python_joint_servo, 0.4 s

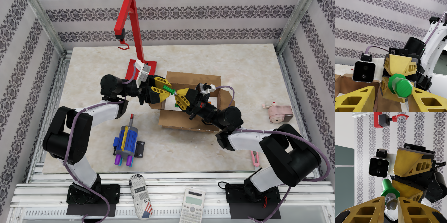R joints 34 86 27 81 -28 110, 271 -22 290, 41 85 33, 0 36 -93, 12. L joints -19 99 52 76 76 -42, 285 16 295, -16 -98 10, -96 18 23, 31. Camera -169 3 956, 49 2 -87, 0 -100 -2
right.servo_j([0.599, 1.497, 0.471, 1.419, -0.486, 1.926])
right.gripper.move(0.012)
left.servo_j([-0.327, 1.728, 0.907, 1.334, 1.331, -0.738])
left.gripper.move(0.031)

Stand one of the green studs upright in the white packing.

right.gripper.move(0.000)
left.servo_j([-0.325, 1.699, 0.922, 1.328, 1.339, -0.724])
left.gripper.move(0.030)
